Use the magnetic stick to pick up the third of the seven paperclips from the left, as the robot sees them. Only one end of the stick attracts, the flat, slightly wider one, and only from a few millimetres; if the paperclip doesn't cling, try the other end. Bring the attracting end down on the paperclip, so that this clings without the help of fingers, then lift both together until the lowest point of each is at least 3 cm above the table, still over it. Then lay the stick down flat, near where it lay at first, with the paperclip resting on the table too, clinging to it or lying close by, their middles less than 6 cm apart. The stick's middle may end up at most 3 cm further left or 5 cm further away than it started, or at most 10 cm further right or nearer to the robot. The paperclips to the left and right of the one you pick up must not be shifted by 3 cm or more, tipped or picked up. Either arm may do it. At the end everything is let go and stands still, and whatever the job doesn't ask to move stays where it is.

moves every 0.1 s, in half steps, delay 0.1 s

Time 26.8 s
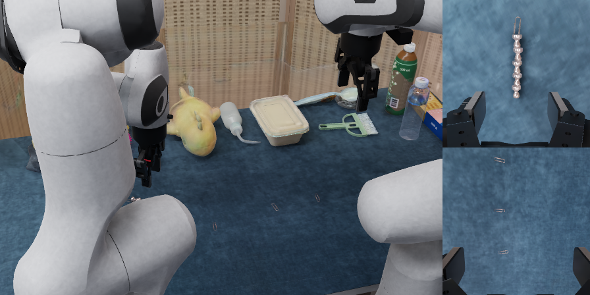C537 R565655493501600504523504403085e590574374 L459711499496600501526500596050e454572411

hold
hold
hold
hold
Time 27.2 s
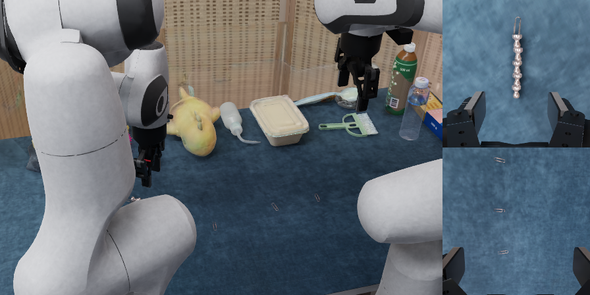C537 R565655493501600504523504403085e590574374 L459711499496600501526500596050e454572411

hold
hold
hold
hold
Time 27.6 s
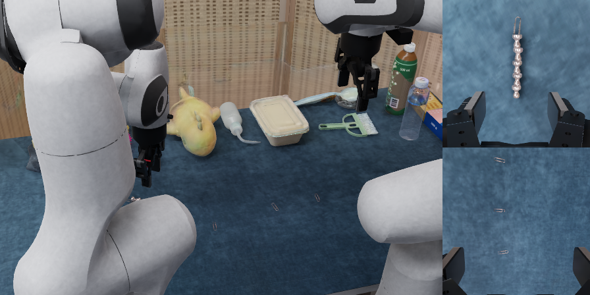C537 R565655493501600504523504403085e590574374 L459711499496600501526500596050e454572411

done
